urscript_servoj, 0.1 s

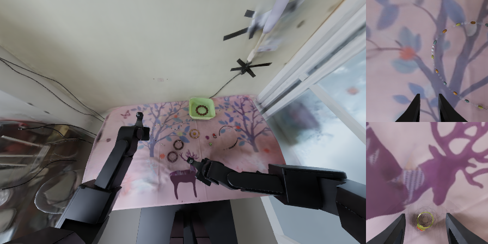R joints -15 35 87 -111 -21 -21 64, 266 -70 13, 12 20 -97, 88 -47 1, 43. L joints -5 -18 -13 106 15 16 -75, 449 238 72, 37 0 -93, -2 -100 0, 20. Torso joints 144. Base. Camera 218 25 612, 50 0 -87, 0 -100 0
servoj([-0.2595, 0.6028, 1.5104, -1.9363, -0.3699, -0.3704, 1.1112]) # right
rq_move(144) # right
servoj([-0.0866, -0.3211, -0.2218, 1.8547, 0.2562, 0.2748, -1.3138]) # left
rq_move(204) # left
set_torso([0.144])
set_base([0.000, 0.000, 0.0000])

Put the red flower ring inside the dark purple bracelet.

rq_move(143) # right
servoj([-0.0828, -0.3229, -0.2218, 1.8541, 0.2577, 0.2758, -1.3138]) # left
rq_move(201) # left
set_base([0.000, 0.000, 0.0003])
